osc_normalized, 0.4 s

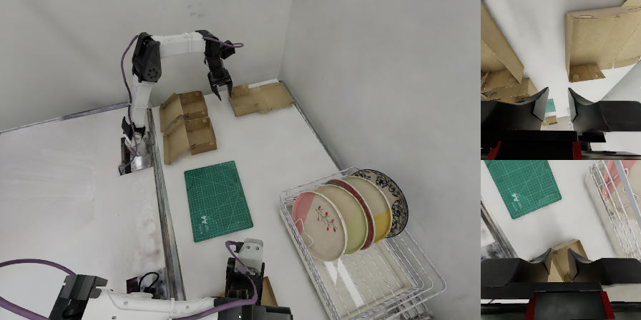R 283 -322 158, 30 61 -74, 90 -44 1, 35. L 429 417 117, 17 -4 -98, 98 -5 17, 44. Camera 253 -375 825, 16 51 -84, 95 -30 0

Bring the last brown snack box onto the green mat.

[0.000, 0.000, 0.000, 0.000, 0.000, 0.000, 0.19, 0.033, 0.056, -0.033, 0.000, -0.012, 0.059, 0.01]
